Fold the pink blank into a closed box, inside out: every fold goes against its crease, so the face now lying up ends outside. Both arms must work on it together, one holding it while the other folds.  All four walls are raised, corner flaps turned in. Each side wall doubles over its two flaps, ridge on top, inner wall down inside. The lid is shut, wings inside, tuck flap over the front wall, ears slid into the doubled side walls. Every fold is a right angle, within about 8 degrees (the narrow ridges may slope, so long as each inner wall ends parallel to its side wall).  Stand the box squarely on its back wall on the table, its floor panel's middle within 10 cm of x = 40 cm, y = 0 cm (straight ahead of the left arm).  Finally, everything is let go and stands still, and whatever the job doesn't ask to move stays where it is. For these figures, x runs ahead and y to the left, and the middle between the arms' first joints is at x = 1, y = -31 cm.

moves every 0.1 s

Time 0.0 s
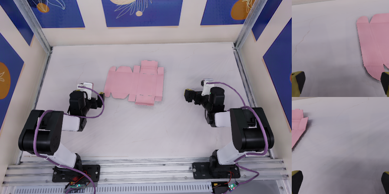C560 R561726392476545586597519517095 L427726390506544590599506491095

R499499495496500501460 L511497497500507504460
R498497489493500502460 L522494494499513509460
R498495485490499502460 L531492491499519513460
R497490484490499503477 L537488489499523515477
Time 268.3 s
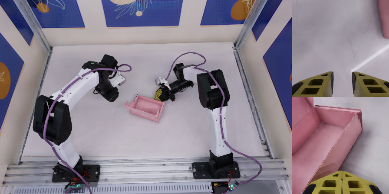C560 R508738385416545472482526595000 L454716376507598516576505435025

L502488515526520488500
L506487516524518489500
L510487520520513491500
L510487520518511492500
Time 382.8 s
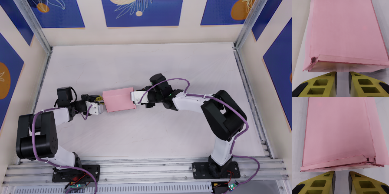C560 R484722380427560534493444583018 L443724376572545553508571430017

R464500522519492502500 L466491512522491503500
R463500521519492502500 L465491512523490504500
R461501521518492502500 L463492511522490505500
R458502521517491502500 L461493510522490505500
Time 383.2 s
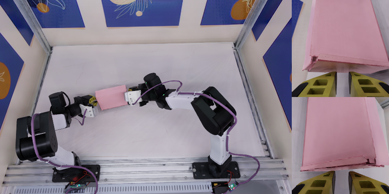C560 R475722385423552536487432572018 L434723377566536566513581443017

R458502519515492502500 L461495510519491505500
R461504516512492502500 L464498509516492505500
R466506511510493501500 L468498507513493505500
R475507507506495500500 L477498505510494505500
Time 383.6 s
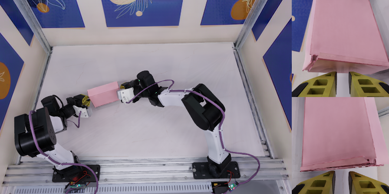C560 R466721390420546537485424563018 L426722379561530573515587453017

R478510503504495500500 L479501503508495505500
R480512502503495499500 L480504503507495504500
R478514501502495500500 L479506503506495504500
R479515499502495499500 L480507502505495503500
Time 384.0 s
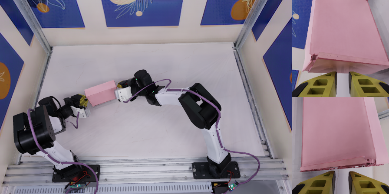C560 R462721393418544537485421559018 L423722379559527576514589457017

R480515498501495499500 L481505502505495503500
R481515498501495499500 L481505502505495503500
R481514498501495499500 L481506501504495504500
R482515497500496499500 L482505501504495504500
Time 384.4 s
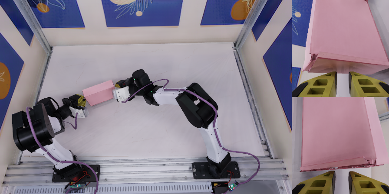C560 R459722394417543537484419557018 L420722380558525577514590459017

R485515496499496499500 L484505501503495503500
R487515495499496499500 L487505501503495503500
R489515495499496499500 L488505501502496503500
R489514495499497499500 L488505501502496503500
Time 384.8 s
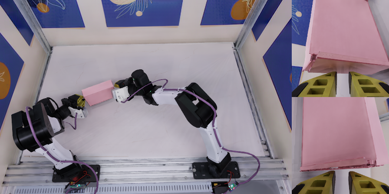C560 R458722394417542537484419557018 L419722380557525578514591461017

R489515495499497499500 L488505501502495503500
R489515495499497499500 L490504501502496502500
R492515496498497498500 L493502501501497502500
R496510497 L495500502501498502500
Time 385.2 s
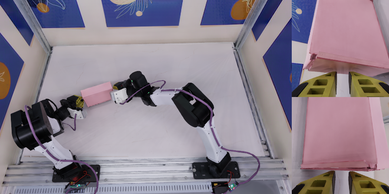C560 R456725393417543535482420557018 L417723379556525579514591462017

R498501498 L497500502
R499499498 L497500502
R500501498 L498500501
R500501498
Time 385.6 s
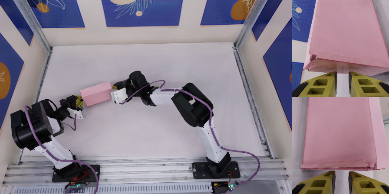C560 R456725393416542535482419556018 L417723380554525580513592463017

R500502498
R501502498
R501503498
R501502498
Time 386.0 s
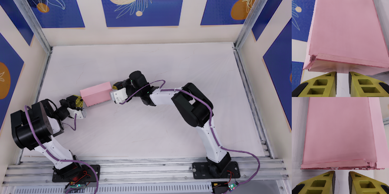C560 R456725393416543534482420557018 L416723380554525580513592463017

R501502499
hold
hold
hold
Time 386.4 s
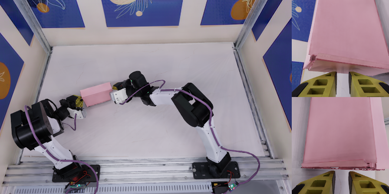C560 R456726393417544533481420557018 L416723380554525580513592463017

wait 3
R500501501 L500502500
R500502501 L500504500
R500504501 L500505500
R501506501 L500507500
R501508501 L500509500
R501510501 L500509500
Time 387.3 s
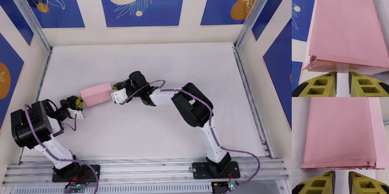C560 R456726393417544533481420557018 L416725380554526580514591462017

R501509501 L500506500
R501509501 L500504500
R501509501 L501504500
R501509501 L501504500
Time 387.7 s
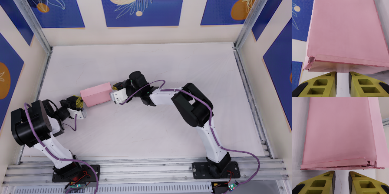C560 R456726392417544533481420557018 L416725380554525580513592463017

R501509501 L501504499
R501508501 L501503498
R501506501 L501502499
R502504500 L501501499
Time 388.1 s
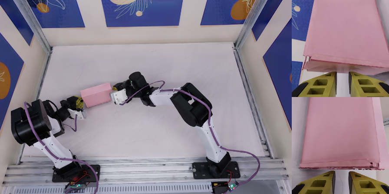C560 R455727393416543533481420557018 L416726380554525581513592463017

R502504500
R502504499
R502504499
R502504500
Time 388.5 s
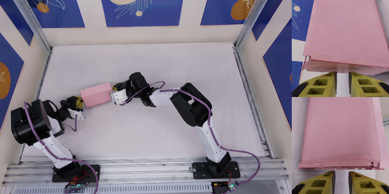C560 R455727393416542534482419556018 L416726380554525581513592463017

R502504499
R502503500
R502503500
R502504500
R502503500
R502503500
R502503500
R501503500
R501503500
R502503500
R501503499
R501503499
R501503500
R502503500 L500500499
R504502500 L498500499
R505502501 L497500498
R505501501 L496499498
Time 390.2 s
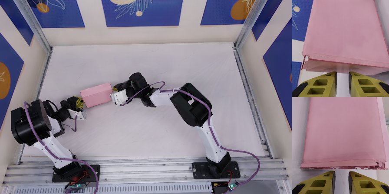C560 R456728392416543533481420557018 L416726379555525580513592462017

R507499503 L493498498
R508496504 L490497499
R510495506 L488496500
R512493508 L486495501502498502500
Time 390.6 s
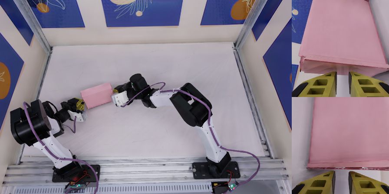C560 R456730391416545531479421558018 L417727377558525577514590460017

R519486513502502502500 L476490501503497503500
R526480517503502502500 L467485501503496504500
R529468521504503503500 L464475502504495504500
R529453525505504503500 L468468502504496505500
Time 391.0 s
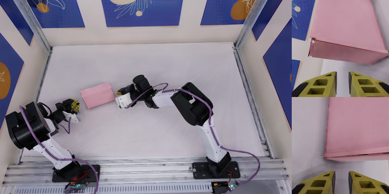C560 R460735389417548528476424561018 L412726376557525578516590460017

R524439524506504505500 L475466501503498504500
R519432520507503505500 L478467500501498503500
R514443516507502505500 L482477501500497503500
R512457515506503504500 L486486501500497502500
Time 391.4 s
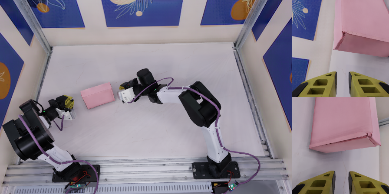C560 R465725392417547529477423560018 L408717375558524578514591462017

R510467516505503503500 L489492501500497502500
R510469517505504503500 L488493503501496503500
R509467517506504504500 L486491505502496504500
R509466518506504505500 L485491506502496505500
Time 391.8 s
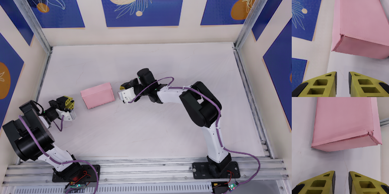C560 R466725392417548529477424560018 L408717375558524578516590460017

R507467517506504505500 L487491506502496505500
R504473512505502504500 L490493505502497504500
R499483507504501502500 L494498502501497503500
R497493503 L496501502499498502500
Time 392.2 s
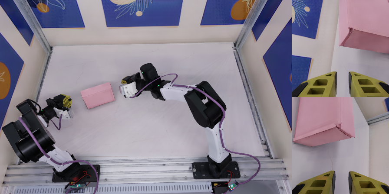C560 R467717396416543533481420557018 L406715376556524579514592463017

R498500500 L497502502
R499502499 L498501501
R499502500
R499502500
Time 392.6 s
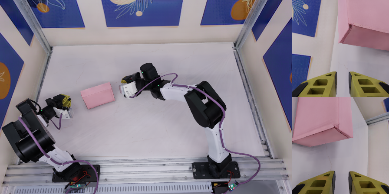C560 R467716396416543533481420557018 L405715376555525580513592462017

R499502500
R500502500
R500502501
R501502501
R500502501
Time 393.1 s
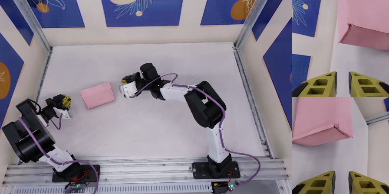C560 R467716396416543533481420557018 L405715376555525580513592462017

hold
hold
hold
hold
hold
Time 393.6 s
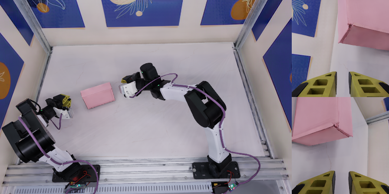C560 R468716396416543534481420557018 L405715376555525580513592462017

R500501500499500500540 L501499500501500500540
R500501500499500500540 L500499500501500500540
R500501500499500500540 L501500500500500500540
R500501500499500500538 L501500500500500499538
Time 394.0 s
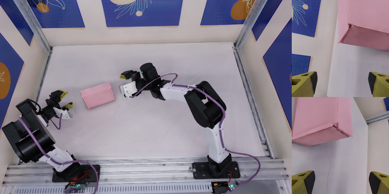C560 R467716396416543534481420557075 L405715376555525580513592462074

R500502500499500500528 L501500500500500499529
R500502499499500500511 L501500500500500499511
R500503499
R500502499
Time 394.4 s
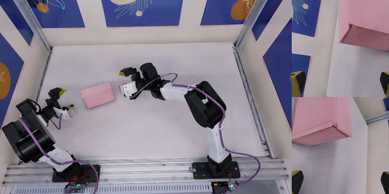C560 R467716396416543534481420556094 L405715376555525580514591462093

R500502499
R500502499
R500502500
R500502500 L501501499
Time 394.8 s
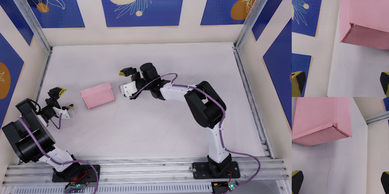C560 R467716396416543534481420557094 L405715376554525580513592462093

R500502499 L501502499
R500502499 L502502499
R500502499 L502502498
R500502500 L502502498
R500502499 L501501499
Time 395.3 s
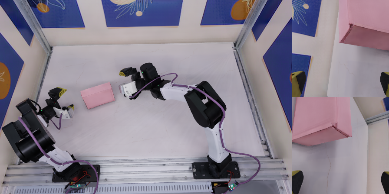C560 R467716396416543534482420557094 L405715376555525580513592462093

R500502500
R500502500
hold
hold
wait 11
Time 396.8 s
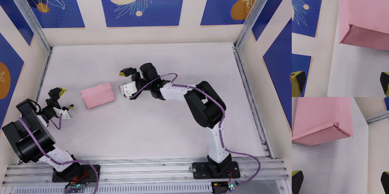C560 R467717396417544534481420557094 L405715376555525580513592463093

hold
hold
hold
hold
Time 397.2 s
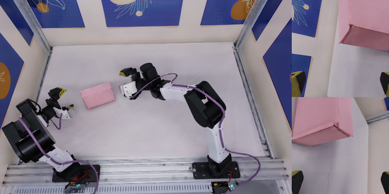C560 R467717396417544534481420557094 L405715376555525580513592463093

done
